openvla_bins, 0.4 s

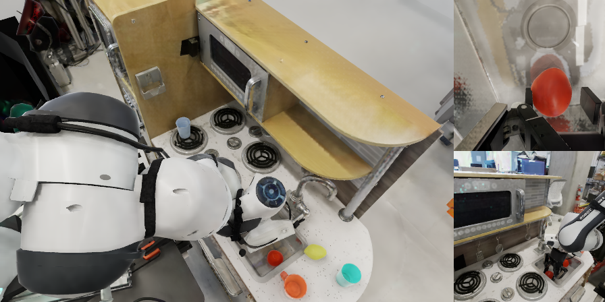R 55 211 948, -11 38 92, -91 32 -25, 55. Camera 912, 0 -59 -81

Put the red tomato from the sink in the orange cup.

155 134 70 116 129 118 200
